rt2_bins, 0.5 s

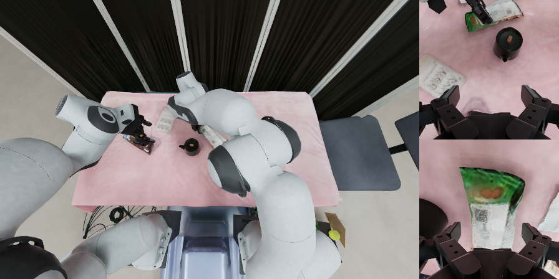R 536 24 51, -31 -29 -90, 69 -73 0, 85. L 424 269 199, 16 -43 -89, -93 -36 0, 85. Camera 142 -28 851, 37 3 -93, 6 -100 -1

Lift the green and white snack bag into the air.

0 128 128 128 128 128 128 0 128 129 128 128 128 128 0
